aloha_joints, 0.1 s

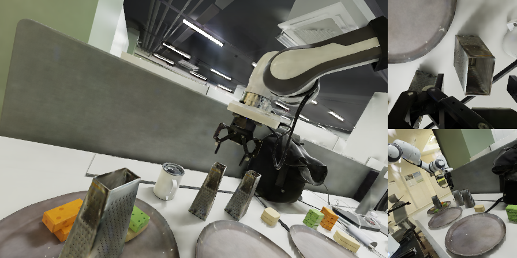R joints -3 37 21 -87 -12 123 62, 689 166 216, 1 2 -100, 68 73 2, 82. Camera 312 513 346, 88 -45 -16, -37 -86 36
[-0.057, 0.645, 0.361, -1.521, -0.214, 2.138, 1.089, 0.93]

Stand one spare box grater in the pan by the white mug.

[-0.027, 0.698, 0.341, -1.433, -0.232, 2.086, 1.113, 0.92]
